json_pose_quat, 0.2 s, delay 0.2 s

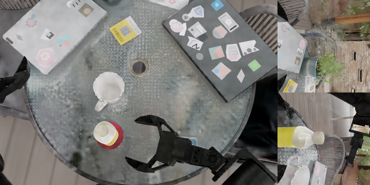R 263 39 124, 21 93 -29, 98 -22 -1, 94. L 473 345 208, 93 -24 -27, -24 -97 0, 94. Camera 205 3 873, 24 1 -97, 3 -100 0
{"right": {"position": [0.263, 0.039, 0.124], "rotation": [0.374, -0.628, -0.500, -0.464], "gripper": 0.094}, "left": {"position": [0.473, 0.345, 0.208], "rotation": [0.075, 0.792, -0.097, 0.598], "gripper": 0.094}}

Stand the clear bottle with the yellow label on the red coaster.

{"right": {"position": [0.263, 0.038, 0.127], "rotation": [0.373, -0.628, -0.501, -0.464]}}
